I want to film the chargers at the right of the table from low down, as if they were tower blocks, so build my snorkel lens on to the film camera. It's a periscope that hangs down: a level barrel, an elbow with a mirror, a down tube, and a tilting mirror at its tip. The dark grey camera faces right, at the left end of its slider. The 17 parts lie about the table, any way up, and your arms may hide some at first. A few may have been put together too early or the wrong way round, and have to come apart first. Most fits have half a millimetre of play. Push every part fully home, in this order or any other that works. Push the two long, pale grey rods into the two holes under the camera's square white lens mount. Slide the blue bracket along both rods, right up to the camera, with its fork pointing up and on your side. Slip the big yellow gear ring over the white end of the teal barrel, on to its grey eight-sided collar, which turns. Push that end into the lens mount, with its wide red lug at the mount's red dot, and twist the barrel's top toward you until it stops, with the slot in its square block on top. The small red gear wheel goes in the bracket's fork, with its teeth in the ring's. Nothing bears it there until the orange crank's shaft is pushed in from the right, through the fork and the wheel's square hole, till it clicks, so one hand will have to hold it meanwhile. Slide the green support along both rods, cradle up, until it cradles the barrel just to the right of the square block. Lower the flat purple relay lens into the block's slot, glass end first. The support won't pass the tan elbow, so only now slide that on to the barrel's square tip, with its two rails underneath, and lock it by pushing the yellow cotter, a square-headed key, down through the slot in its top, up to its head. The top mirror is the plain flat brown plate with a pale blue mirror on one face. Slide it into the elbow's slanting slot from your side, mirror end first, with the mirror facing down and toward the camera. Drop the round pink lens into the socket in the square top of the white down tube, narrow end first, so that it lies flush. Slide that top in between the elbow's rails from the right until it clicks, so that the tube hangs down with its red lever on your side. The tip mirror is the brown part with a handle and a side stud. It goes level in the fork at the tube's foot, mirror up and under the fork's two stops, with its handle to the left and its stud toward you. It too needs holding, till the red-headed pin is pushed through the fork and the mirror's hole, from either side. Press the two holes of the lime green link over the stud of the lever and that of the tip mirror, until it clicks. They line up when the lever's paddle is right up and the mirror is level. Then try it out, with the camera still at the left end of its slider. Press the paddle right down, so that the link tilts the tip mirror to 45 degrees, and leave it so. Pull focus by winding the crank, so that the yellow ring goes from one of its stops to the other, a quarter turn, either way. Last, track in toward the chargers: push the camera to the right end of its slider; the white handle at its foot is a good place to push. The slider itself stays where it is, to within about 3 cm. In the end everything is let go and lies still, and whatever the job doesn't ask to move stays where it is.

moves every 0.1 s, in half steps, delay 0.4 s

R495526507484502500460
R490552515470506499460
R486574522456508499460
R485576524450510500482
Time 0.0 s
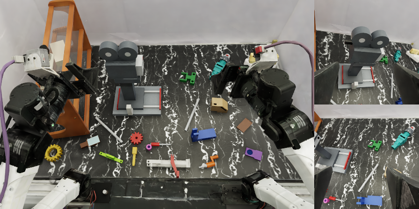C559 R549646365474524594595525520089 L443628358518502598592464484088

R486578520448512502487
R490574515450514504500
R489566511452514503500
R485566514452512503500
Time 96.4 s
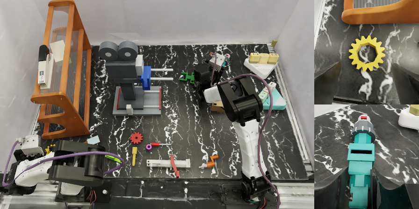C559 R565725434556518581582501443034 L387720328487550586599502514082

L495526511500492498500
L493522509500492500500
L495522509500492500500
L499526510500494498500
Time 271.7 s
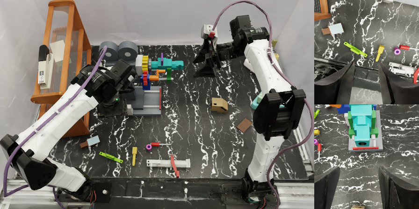C559 R528671392408538505507505600063 L457680348485591538597508521037

R542518483510500497500 L520566466483506492500
R543522487509500495500 L527566473483510492500
R543528487511498495500 L534568480483512490500
R551542486509498493500 L536586476479518490500
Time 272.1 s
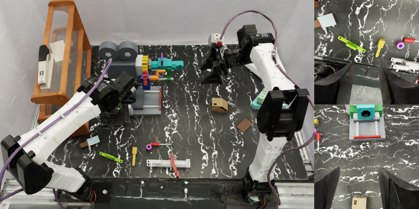C559 R534678391408540505507505600063 L458689343488594532598506518037

R543528491509500495500 L528572479481516494500
R541532491509500495500 L533574488479520494500
R539542492508500495500 L540574496477524493500
R547556491505500493500 L544588499473528493500
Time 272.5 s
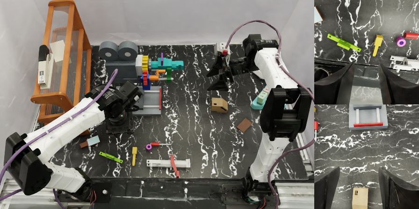C559 R542687389409542506508504600063 L462700340493597525599503514037

R540538499508500495500 L532572494477524497500
R539544504509500495500 L517546492484516498500
R537556504508498495500 L505520489490510497500
R538570500504500496500 L498512486492506499500
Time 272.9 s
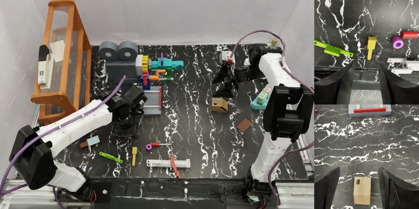C559 R547694386411544506509504599063 L466708339498598520600500507037

R536562502 L494512485490504501500
R533552504504500496500 L492512483490502503500
R525540507 L490512483490502503500
R521536506 L490510485492502505500
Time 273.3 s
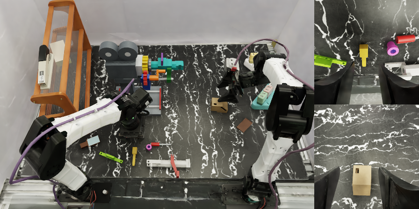C559 R554702385412547508510501599063 L471716340503599514600498498037

R519534504502500498500 L493508489494500505500
R516530502 L493504493
R514524502 L493502495
R515522504 L496502496
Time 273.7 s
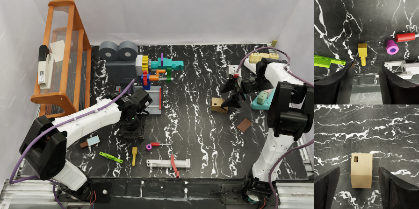C559 R558710385413549509511501599063 L471717340504599512600497497037

R514522502
R514522502
R510518501
R506512501
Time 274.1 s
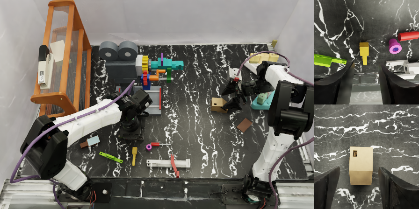C559 R560714385414550510511500599063 L470717338502599510600498497037

R504508502
R504504502
R504504502
R504504500
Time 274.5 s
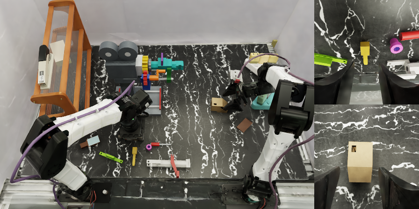C559 R562717385414550510511499599063 L470718338502600510600499497037

R502502500
R502498500
R500496500
R498494500
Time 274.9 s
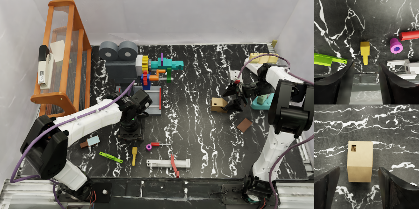C559 R562717385414550510511499599063 L470718338502600510600499497037

R498494502
R498494504
R498494504
R498496504
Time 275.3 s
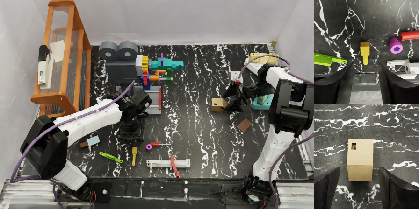C559 R562718384414550509511500599063 L470718338502600510600499497037

hold
hold
R490504501
R480510500
